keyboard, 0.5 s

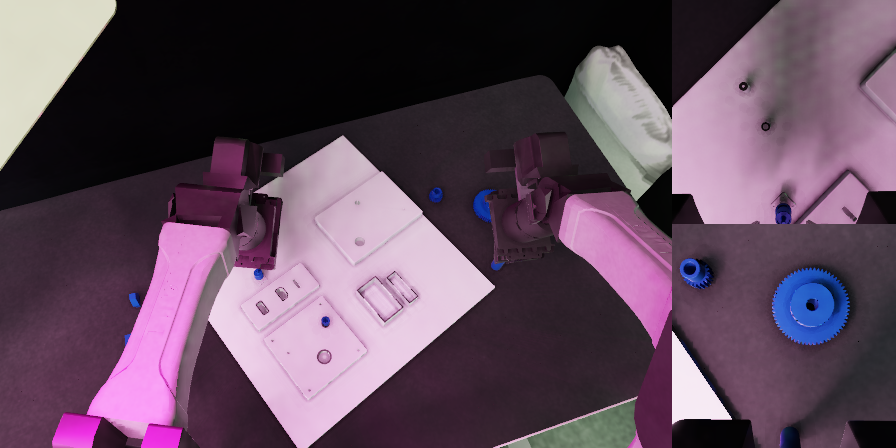R 260 719 321, -3 94 33, 100 0 7, 13. L -121 694 301, 5 93 37, 99 -1 -10, 33. Camera 757, 0 88 47, 100 0 0

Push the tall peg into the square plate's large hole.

R> a70 r46 s39 q13 x13 L> a100 f1 s32 i1 q11 x1
